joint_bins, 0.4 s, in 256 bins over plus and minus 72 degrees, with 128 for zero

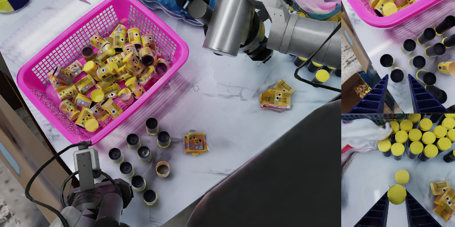R joints -41 -45 39 -79 -28 96 32, 381 -412 65, 0 -55 -84, -100 0 -1, 30. L joints -32 45 -59 -120 20 69 38, 332 76 65, 44 -25 -86, -43 -90 4, 41. Camera 143 43 899, 26 -20 -94, -61 -79 0

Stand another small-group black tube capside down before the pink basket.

146 102 101 86 90 121 129 47 135 150 143 125 166 86 136 101
